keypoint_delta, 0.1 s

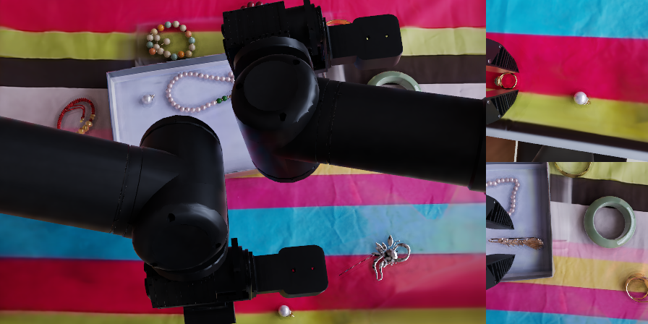R 62 778 345, 15 98 8, 12 6 -99, 29. L -44 837 110, 0 100 1, 10 0 -100, 20. Camera 851, -1 94 34, 100 1 0

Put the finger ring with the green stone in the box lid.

R500500500499500504500500495 L500485501500500507501500491
